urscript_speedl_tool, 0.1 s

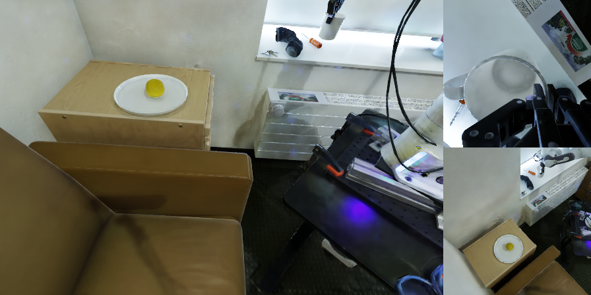R 497 277 1055, 4 100 6, -67 7 -74, 6. Camera 449, 5 73 68, 100 -7 0

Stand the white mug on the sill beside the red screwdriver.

speedl(in_tool([0.029, -0.142, 0.017, 0.00, 0.00, 0.00]), a=5)
rq_move(255)
